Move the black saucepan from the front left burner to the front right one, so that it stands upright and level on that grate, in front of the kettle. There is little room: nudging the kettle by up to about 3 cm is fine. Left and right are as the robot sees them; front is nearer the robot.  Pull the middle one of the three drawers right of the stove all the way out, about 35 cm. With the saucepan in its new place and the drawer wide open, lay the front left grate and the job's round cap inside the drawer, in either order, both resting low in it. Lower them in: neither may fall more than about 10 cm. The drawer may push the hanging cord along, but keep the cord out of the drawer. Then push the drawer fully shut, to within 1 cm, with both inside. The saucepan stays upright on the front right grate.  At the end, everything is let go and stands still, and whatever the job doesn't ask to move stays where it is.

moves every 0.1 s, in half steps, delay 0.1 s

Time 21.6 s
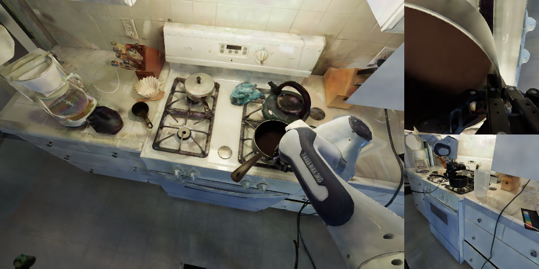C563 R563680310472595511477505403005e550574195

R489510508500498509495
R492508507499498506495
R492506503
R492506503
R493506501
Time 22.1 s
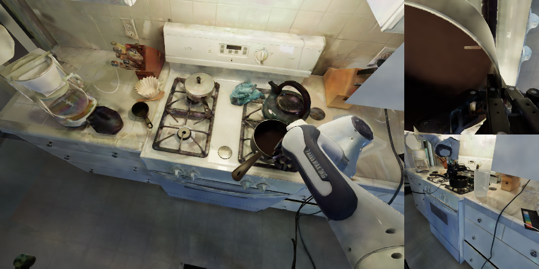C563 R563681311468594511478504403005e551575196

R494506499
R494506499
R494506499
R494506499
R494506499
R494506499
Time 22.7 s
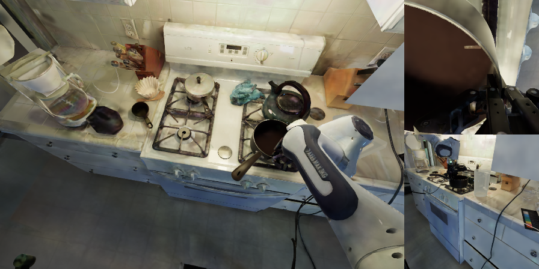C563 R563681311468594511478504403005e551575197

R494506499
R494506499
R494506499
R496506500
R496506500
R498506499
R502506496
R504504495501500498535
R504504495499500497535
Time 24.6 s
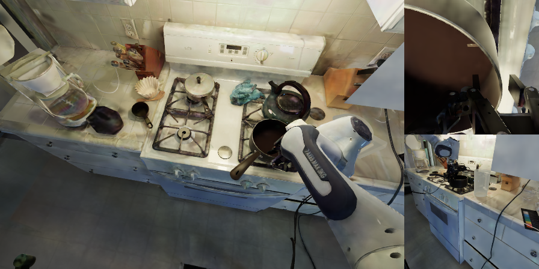C563 R562681311468594512478505403041e551575196

R500504496
R509456491
R518408484
R535406463498510504500
R551422449499518506500
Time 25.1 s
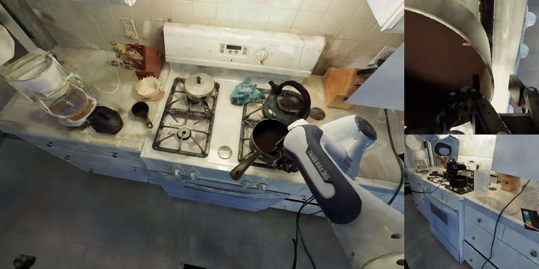C563 R564674309468594511478504403041e550573193

R557452434499526511500
R556486427500532515500
R551504424499532517500
R546510425500532518500
R531506444502524514500
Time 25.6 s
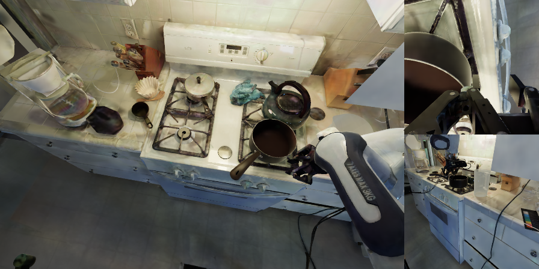C563 R577669295466593515462501407041e549568184

R532504446503524512500
R536502446506526511500
R545504442506528511500
R539502454507524510500
R542504453507524510500
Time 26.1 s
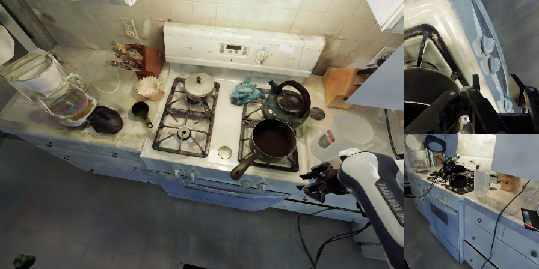C563 R586671282462591519449497414041e549565177

R544506452507526510500
R549508448506530511500
R541506460507524510500
R547512460507526510500
R549518461507528510500
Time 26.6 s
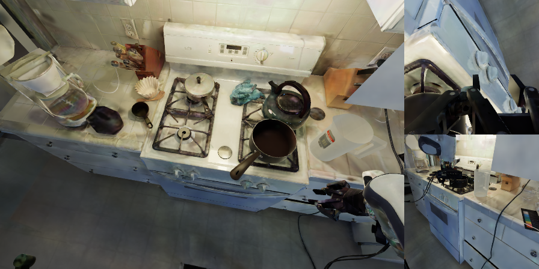C563 R594673271460588525437494422041e549564173

R557524458506532511500
R548520467507526510500
R553528472507526510500
R555536477505530509500
R564546477505532509500
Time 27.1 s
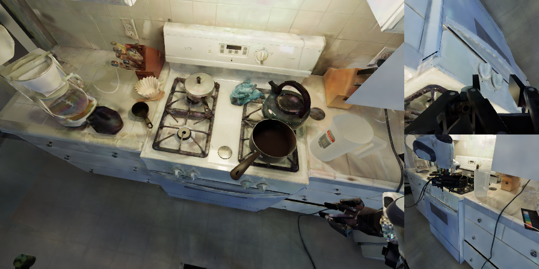C563 R603678261460586532426490434041e551564171

R554542488505526509500
R556552493505526509500
R560562499505528509500
R567572498504532511500
R558562503503526508500
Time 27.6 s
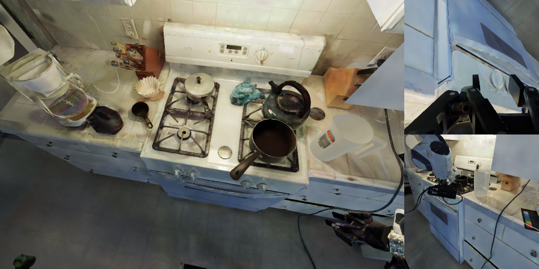C563 R612687256461583539416485447041e556566173

R561568506503524508506
R564572514503526508506
R569580521505528509506
R561568522504522506500
R562574523504522506500
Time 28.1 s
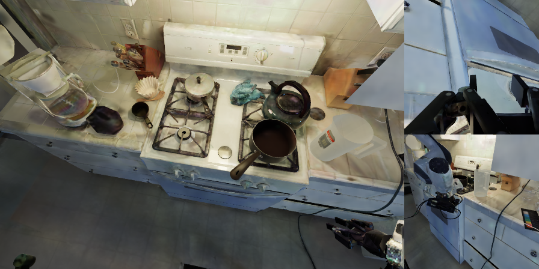C563 R619699253462581544410480460047e564570178

R566578524503524508500
R571586527505528509500
R564574523504524506500
R567580522504524506506
R566582524503524508506
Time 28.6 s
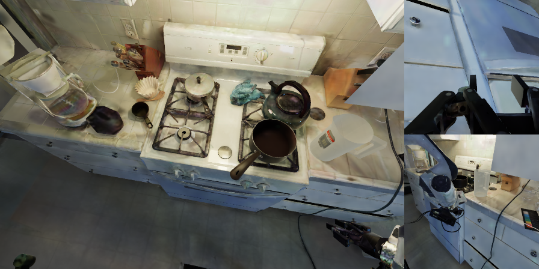C563 R628713253465580549407475474050e573578184

R571588527505526509500
R561576524504522506500
R564582523504524506500
R566586524504526506500
R570592526505528509500
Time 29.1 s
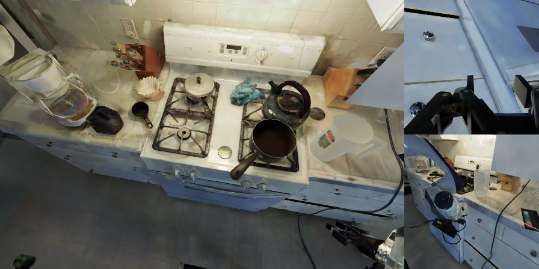C563 R635724253468578553405471485053e581586189

R559580525504524506500
R561584526503526508505
R562588529505528509505
R565594531504532511500
R557580529504526511500
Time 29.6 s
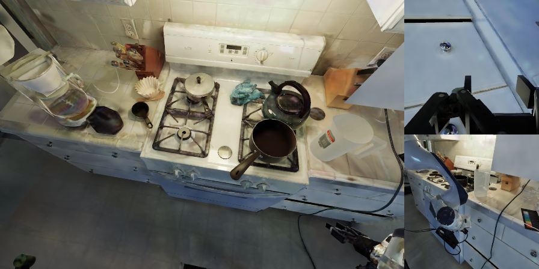C563 R643737254472577557406467498058e589596192

R554586536502526510500
R551590546502528510500
R550598554504530511500
R542584548503526508500
R534588555504520506500
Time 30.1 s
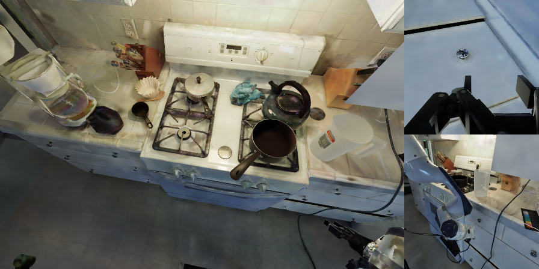C563 R649752258475576560408463509058e595609195

R530588563505516504500
R528588573505512504500
R525578565503510504500
R522572561503510504500
R518566557502510501500
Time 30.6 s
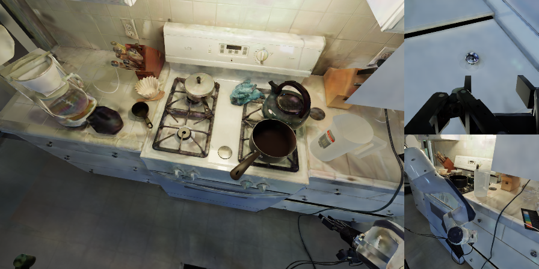C563 R650762266475575561408461511058e598620198

R514558555502510501500
R512552550502510501500
R512546545501510503500
R513540539501510503500
R513538535501510503500
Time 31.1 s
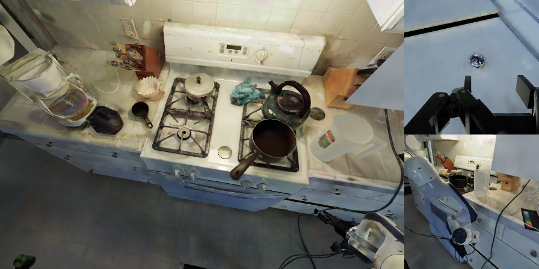C563 R650768272476575561408462511058e598628201

R510536531501510503500
R509536528501510503500
R507534528501510503500
R508532526503510504500
R507528523504510502500
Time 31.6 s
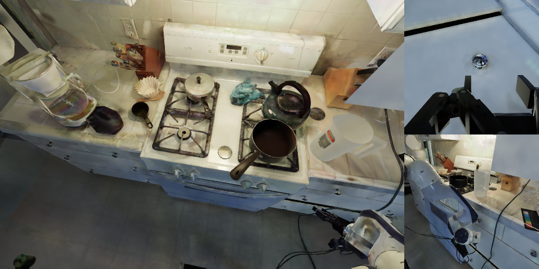C563 R650771274476575561408462511058e598631202

R509524519502510501500
R508520517501510503500
R508518515501510503500
R508518515503508504500
R507518514503508504500
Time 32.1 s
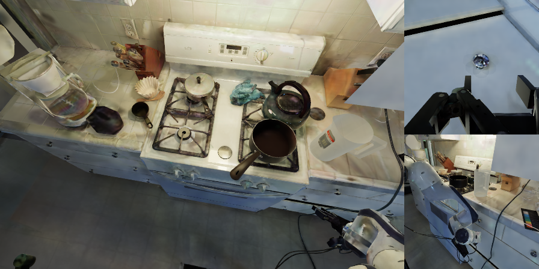C563 R651771275476575561408462512058e598633202

R506518511501508503500
R505514509502506501500
R505506504
R504500502
R503496499
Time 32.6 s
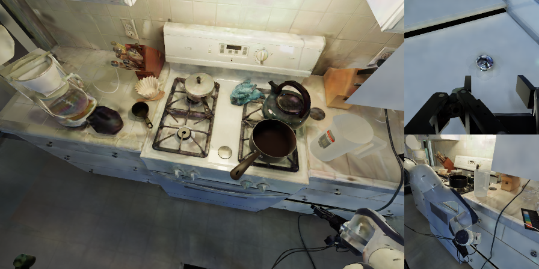C563 R651774277478575562409461514058e598635203

R503494499
R501496498
R496496498
R496498498
R495498497
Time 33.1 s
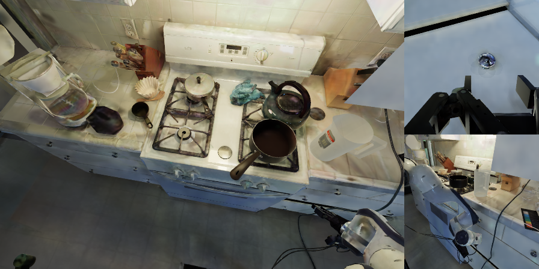C563 R651774278478574563409460515058e598637203

R496498498
R496498498
R497498496
R490518513
R485540528
R481560542
R483572545
R490566540
R496560538
R504548535
